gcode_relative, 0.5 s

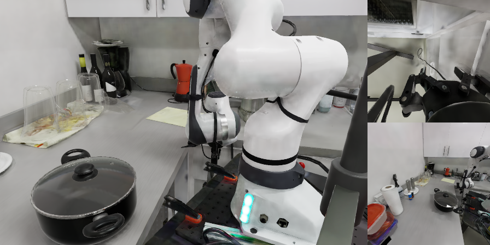R 294 -354 -87, 9 -24 -97, 34 -91 25, 88. Camera -123 498 491, 52 -76 -38, -82 -57 0

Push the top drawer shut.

G91 G1 X-0.3 Y-0.2 Z-28.4 A1.1 B0.3 C0.0 S87.6
